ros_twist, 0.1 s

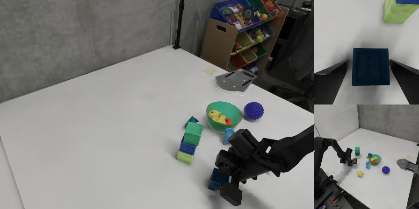R 428 84 35, 43 21 -88, 45 -89 1, 79. Camera 299 490 675, 57 -51 -65, -65 -76 2

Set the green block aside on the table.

twist: {linear: {x: -0.037, y: -0.029, z: 0.062}, angular: {x: 0.00, y: 0.00, z: 0.00}}
gripper: {position: 0.079}
